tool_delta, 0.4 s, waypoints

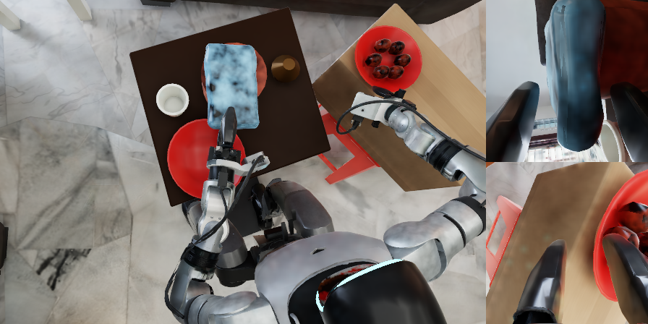R 423 842 227, -6 82 57, 17 -55 81, 27. L 67 739 145, 13 16 98, -4 99 -15, 54. Camera 1615, 13 99 8, 99 -13 0

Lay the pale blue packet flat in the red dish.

R446502501488494480499 L501499501500501499460
